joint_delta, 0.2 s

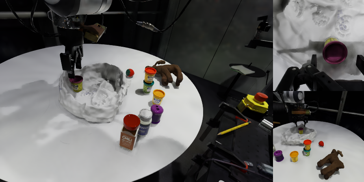R joints 23 57 -7 -65 7 124 -26, 730 245 86, 1 1 -100, -65 76 0, 70. Camera 278 477 366, 45 -68 -58, -77 -63 14

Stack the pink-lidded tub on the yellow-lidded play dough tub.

R499524500529500494501500
